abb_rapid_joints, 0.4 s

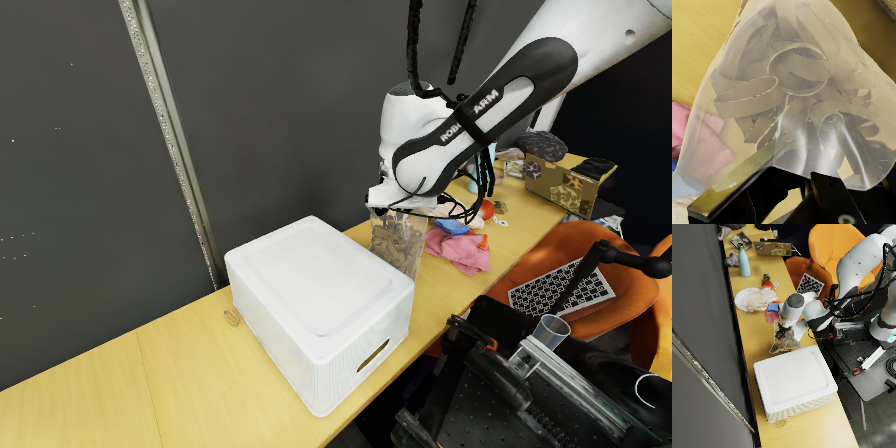R joints -10 19 -4 -122 -19 148 57, 588 -170 178, 10 -21 -97, 82 57 -4, 24. Camera 302 377 586, 54 -62 -57, -75 -66 2
MoveAbsJ [-9.8,19.2,-4.4,-121.7,-19.3,148.5,57.2], vmax, fine, tool0;
g_MoveTo 24.0;

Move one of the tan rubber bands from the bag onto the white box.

MoveAbsJ [-8.7,16.4,-5.4,-123.1,-19.0,147.8,56.6], vmax, fine, tool0;
g_MoveTo 0.2;
